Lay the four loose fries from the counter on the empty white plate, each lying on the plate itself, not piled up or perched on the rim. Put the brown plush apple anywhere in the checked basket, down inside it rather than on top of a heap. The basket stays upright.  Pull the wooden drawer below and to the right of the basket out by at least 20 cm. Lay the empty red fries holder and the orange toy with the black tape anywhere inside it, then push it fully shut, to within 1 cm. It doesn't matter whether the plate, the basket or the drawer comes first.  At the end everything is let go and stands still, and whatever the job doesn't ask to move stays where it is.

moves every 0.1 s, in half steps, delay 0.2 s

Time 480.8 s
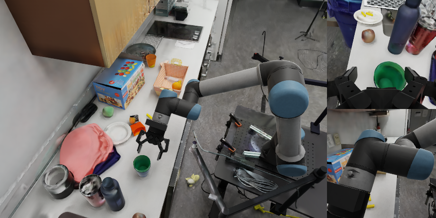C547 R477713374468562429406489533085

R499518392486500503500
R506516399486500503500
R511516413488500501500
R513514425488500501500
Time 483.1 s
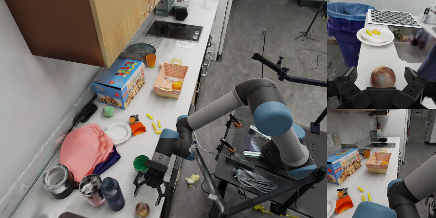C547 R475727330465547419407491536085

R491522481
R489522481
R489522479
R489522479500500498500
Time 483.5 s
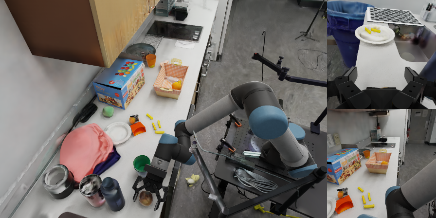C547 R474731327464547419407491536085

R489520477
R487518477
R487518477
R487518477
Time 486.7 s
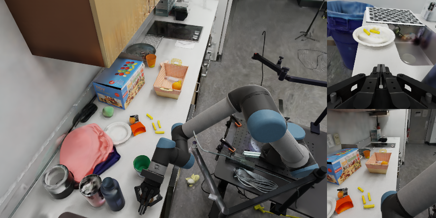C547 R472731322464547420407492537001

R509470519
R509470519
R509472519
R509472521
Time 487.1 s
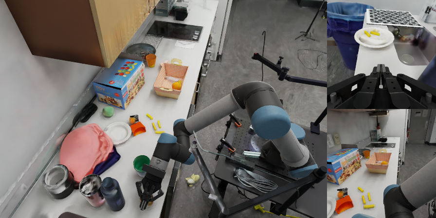C547 R473727325464547420407492537001

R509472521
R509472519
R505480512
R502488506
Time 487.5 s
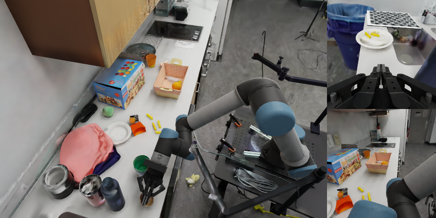C547 R474723329464547420407492537001

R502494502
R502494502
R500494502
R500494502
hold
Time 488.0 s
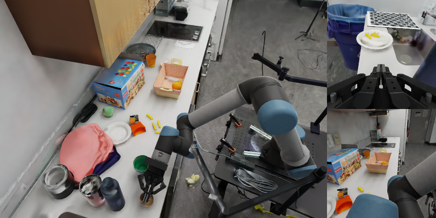C547 R475721330464547420407492537001

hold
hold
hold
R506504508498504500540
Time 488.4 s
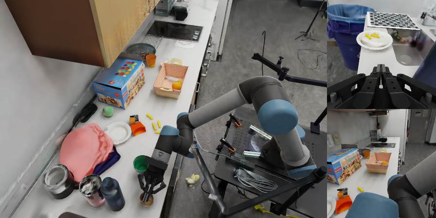C547 R475721330464547420407492537001

R515508513496508500540
R519512519494514500540
R519510519494518502540
R519510519494520502540
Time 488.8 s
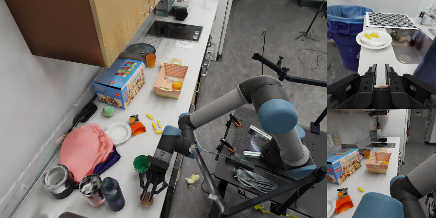C547 R477721332462546420408492540023

R519512519494522502540
R519512521494522500531
R519512521494522500519
R519514521494520500506
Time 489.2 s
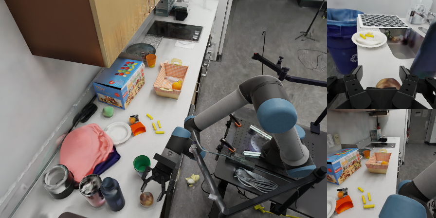C547 R480723335451542424414493551073

R519514519494520500500
R519516521494522500500
R517516521494522500500
R511514513496514500500
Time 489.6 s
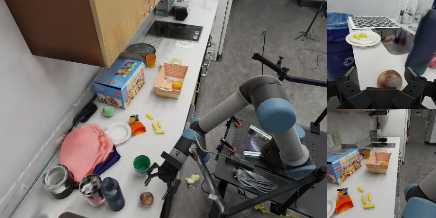C547 R483724338443539428420494560085

R511514511496512500500
R513514511496512500500
R515514513496514500500
R511514511496512498500
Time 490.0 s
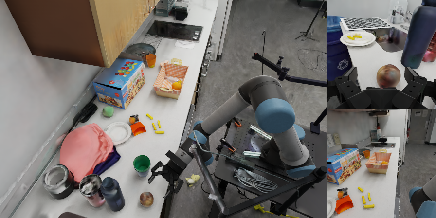C547 R486726341434536434428495569085

R511514509496512498500
R511514509496512500500
R510512507498510500500
R508512505498508500500
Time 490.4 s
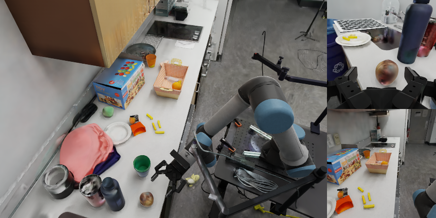C547 R488727344429534438434497575085

R508512505498508498500
R508510505498508500500
R508510503498508500500
R508508503498506500500
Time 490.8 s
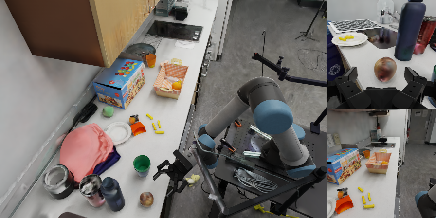C547 R489728345426533442438497578085

R508510501498506498500
R506508502
R504506502498504500500
R504506502
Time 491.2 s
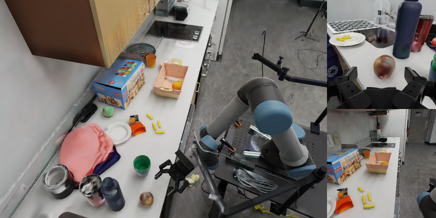C547 R491728346423533444441498581085

R504508504498504500500
R504508504500506498500
R504508504498506498500
R504508504
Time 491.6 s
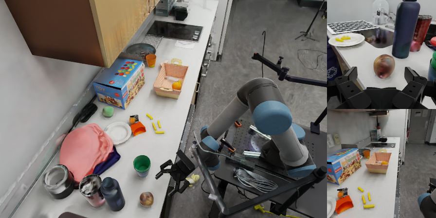C547 R491729347422532446442499582085

R504506502498504500500
R504506504
R506508502500506500500
R506508504
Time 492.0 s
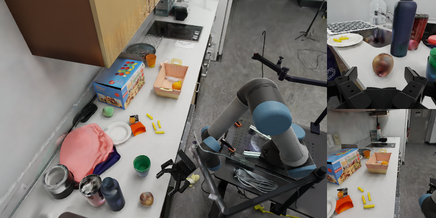C547 R492729347421531447445499583085

R504508502498504500500
R502506502
R502506500
R502504500
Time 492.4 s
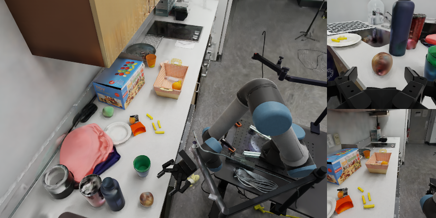C547 R493729348420531449446500584085

R500504500
R500504500
hold
hold
hold
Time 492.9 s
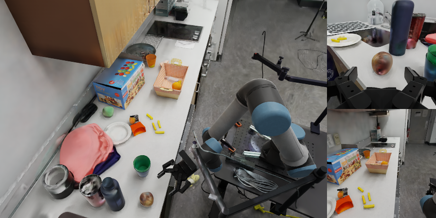C547 R493730348419531449447500585085

R492508495
R485512491
R477514487
R477514487500498500500
R477514487
R477516487
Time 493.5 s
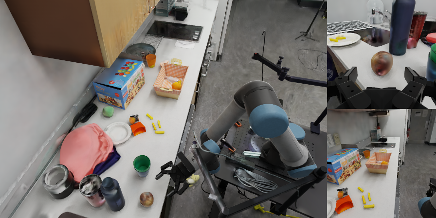C547 R490732347419531449447500585085

R477514485500498500500
R477514485
R477514485
R477514485500498500500
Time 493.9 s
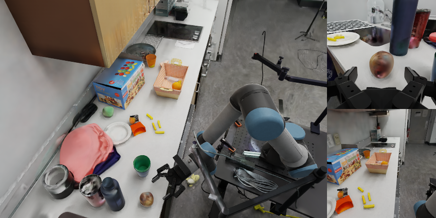C547 R486734345420531449446500584085

R475514486
R477512485
R477512485
R477512483
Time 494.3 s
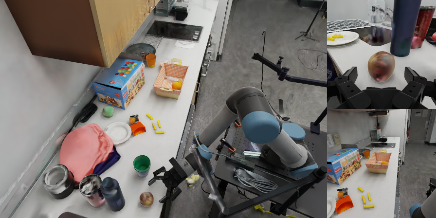C547 R482736343420531448445500584085

R477512483
R477512483
R477510485
R477510485
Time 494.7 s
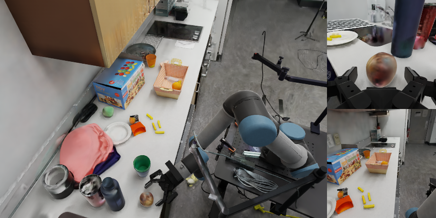C547 R478739340420531448445500584085

R483508487
R489506491
R496504494
R496502496
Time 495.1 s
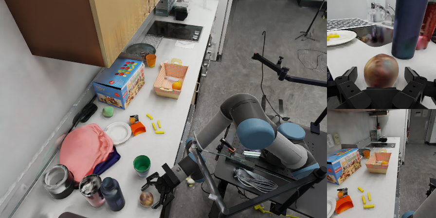C547 R475740338420531448445500584085

hold
hold
R500502498500500500460
R500500498500500500460
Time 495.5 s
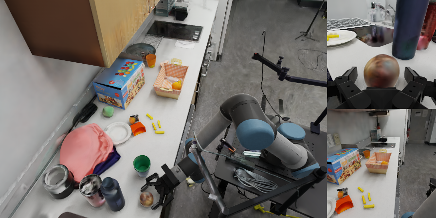C547 R474740337420531448445500584085

R500500500500500500460
R498500500500498500460
R498498500500498500460
R500498500500500500460
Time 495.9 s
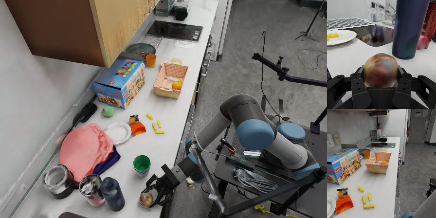C547 R474741337421531448445500584050

R500500502500500500460
R500498502500500500460
hold
hold
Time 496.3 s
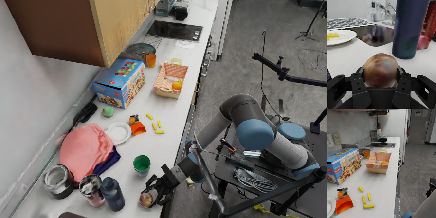C547 R474741337421531447445500583050

R504488502
R508478503
R515472509
R519476513
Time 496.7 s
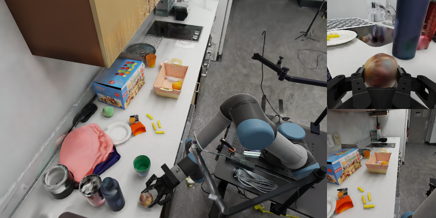C547 R474740337421531447445500583050

R523478517
R523480517
R523480517
R523480517
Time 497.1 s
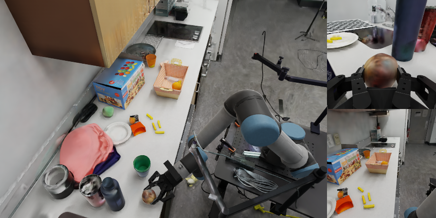C547 R478736339421531447445500583050

R515484511
R506490506
hold
hold
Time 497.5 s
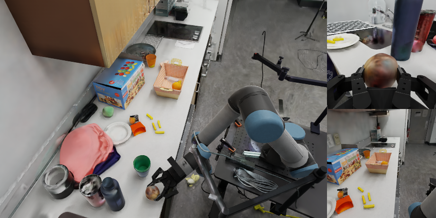C547 R481733342421531447445500583050

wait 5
R505502516504498498490
R519502555508490494490
R542500598511480489490
R562490620507474490490
R569482610504476494490
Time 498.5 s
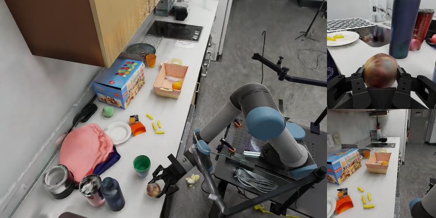C547 R483733347424534445442499581050

R553482577498482498490
R526490536498492500490
R507500510
hold
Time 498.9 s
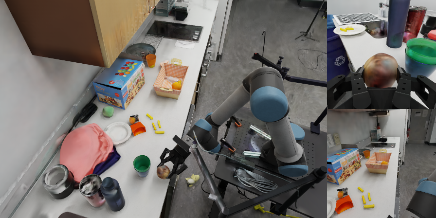C547 R493730365433538436431500572050

hold
hold
R497496512502502498490
R489476547504510496490
R480444597506520494490
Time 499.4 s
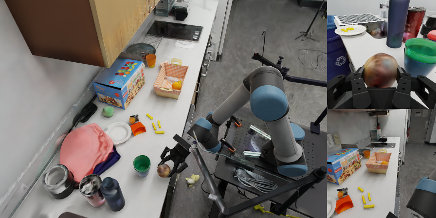C547 R494730365433538436431500572050

R477416646505532492490
R487396679507540488490
R508388698507544486490
R535384700509546485490
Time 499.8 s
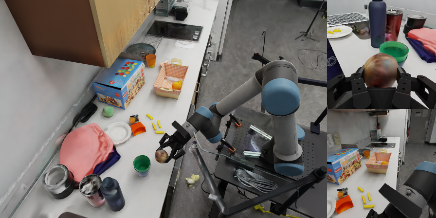C547 R491722380428542444439500579050

R556390689507546486490
R570402664507544486490
R574420634505538486490
R568440596503528488490
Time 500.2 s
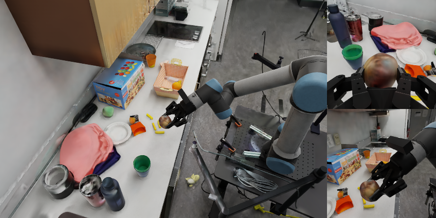C547 R497699419419552471467500594050

R546464559501518492490
R522484527502508498490
R504496508
hold
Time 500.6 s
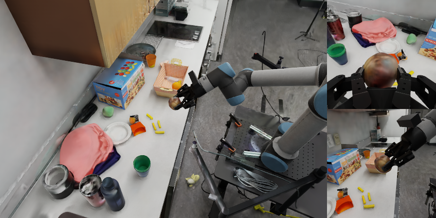C547 R508689435420558486483500599050

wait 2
R497502510500502498490
R486504533498504492490
R474510568497510484490
R464516602499516476490
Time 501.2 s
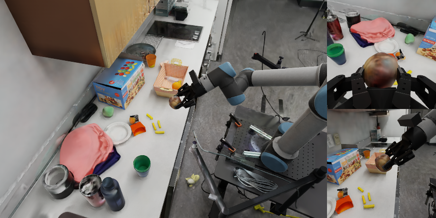C547 R508689436420558487484500599050

R460522633498520470490
R460528655498522464490
R467534670495524458490
R477540680497524454490
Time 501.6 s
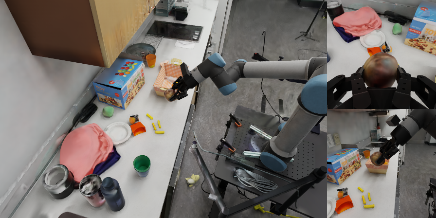C547 R502692455428570493494503600050

R489544685497524452490
R503546680497522450490
R519546671495520450490
R532544658495518450490
